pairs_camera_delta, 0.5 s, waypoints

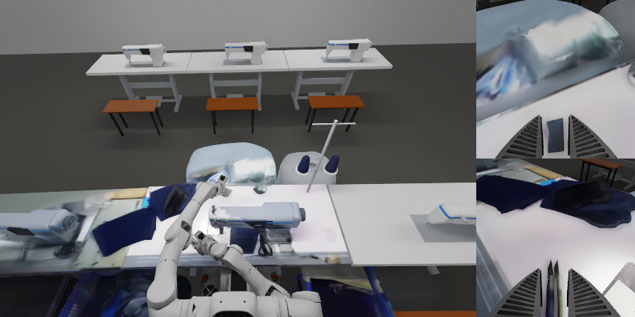R -251 470 1261, -55 10 83, 64 -59 50, 38. L -71 223 1515, 25 15 96, 92 28 -28, 38. Camera 1319, -2 -66 -75

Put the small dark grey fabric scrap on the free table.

R: rotation rx=-0.1 ry=+0.0 rz=+0.0 grip=+1 | L: position x=+1 y=+6 z=+8 rotation rx=+0.0 ry=+0.0 rz=+0.1 grip=+1
